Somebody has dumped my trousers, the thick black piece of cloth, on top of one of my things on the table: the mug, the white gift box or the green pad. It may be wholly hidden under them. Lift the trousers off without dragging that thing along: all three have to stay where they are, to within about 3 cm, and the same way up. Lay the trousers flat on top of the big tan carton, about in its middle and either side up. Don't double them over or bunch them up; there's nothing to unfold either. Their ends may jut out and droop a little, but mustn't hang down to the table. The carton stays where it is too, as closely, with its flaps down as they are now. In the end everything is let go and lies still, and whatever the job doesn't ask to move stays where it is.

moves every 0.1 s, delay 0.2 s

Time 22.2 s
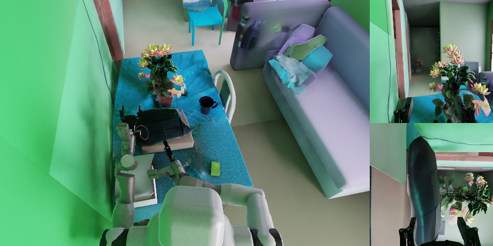C555 R477762401461520590492402519069e581748323 L441706421499473596600500501071e436767289

hold
hold
hold
hold
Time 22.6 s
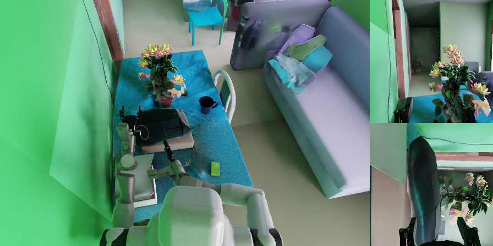C555 R477762401461520590492402519069e581748323 L441706421499473596600500501071e436767289

hold
hold
hold
hold
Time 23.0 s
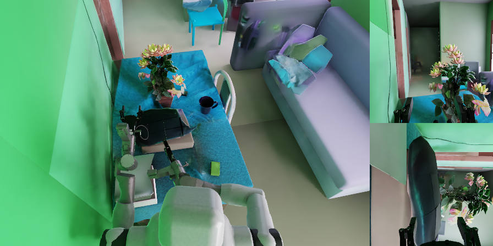C555 R477762401461520590492402519069e581748323 L441706421499473596600500501071e436767289

hold
hold
hold
hold
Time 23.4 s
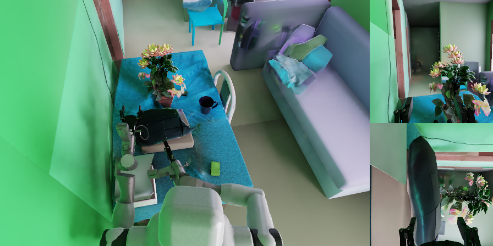C555 R477762401461520590492402519069e581748323 L441706421499473596600500501071e436767289

done
